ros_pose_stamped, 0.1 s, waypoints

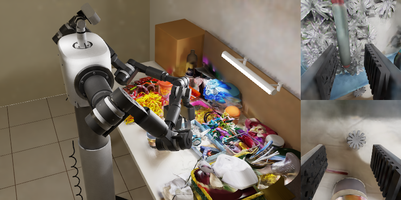R 444 -62 61, 1 1 -100, 10 -99 -1, 43. L 558 -42 45, -2 -32 -95, -1 -95 32, 27. Camera -253 -1453 1342, 31 77 -56, 93 -37 0
right_pose: {position: {x: 0.4439, y: -0.0620, z: 0.0608}, orientation: {x: -0.999, y: -0.051, z: -0.003, w: 0.004}}
right_gripper: {position: 0.0432}
left_pose: {position: {x: 0.5582, y: -0.0421, z: 0.0447}, orientation: {x: 0.987, y: -0.006, z: -0.010, w: 0.161}}
left_gripper: {position: 0.0267}

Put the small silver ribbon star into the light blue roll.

right_pose: {position: {x: 0.4472, y: -0.0700, z: 0.0496}, orientation: {x: -0.999, y: -0.051, z: -0.001, w: 0.002}}
left_pose: {position: {x: 0.5592, y: -0.0420, z: 0.0619}, orientation: {x: 0.987, y: -0.006, z: -0.007, w: 0.160}}
left_gripper: {position: 0.0262}
